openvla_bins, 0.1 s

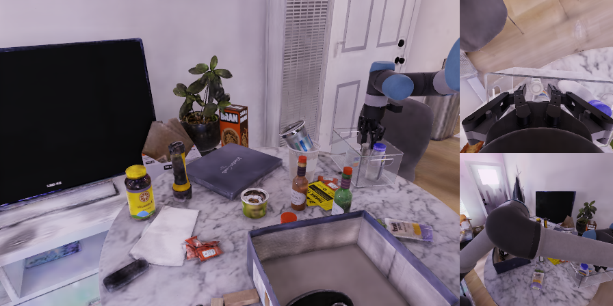R 537 -41 1139, 3 90 44, 15 43 -89, 49. Camera 582, -3 -90 -44

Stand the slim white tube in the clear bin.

127 111 119 128 128 128 255
